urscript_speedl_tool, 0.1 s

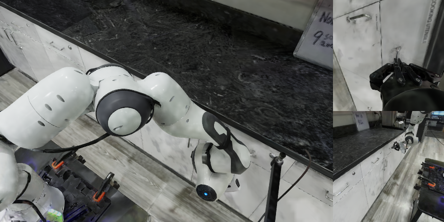R 302 916 544, 52 45 72, 27 -89 37, 8. Camera 790, 0 77 63, 100 0 0

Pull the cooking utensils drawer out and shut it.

speedl(in_tool([0.000, -0.015, -0.022, -0.04, 0.04, 0.01]), a=5)
rq_move(190)
